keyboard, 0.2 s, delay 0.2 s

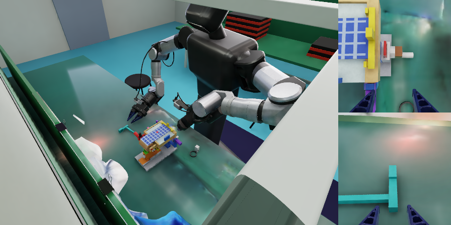R -262 834 878, -60 27 -75, -79 -3 61, 33. L 65 671 660, -35 84 42, 73 -4 69, 45. Camera 871, 0 65 76, 100 0 0

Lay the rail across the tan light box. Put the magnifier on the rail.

L> d15 f13 s5 x1
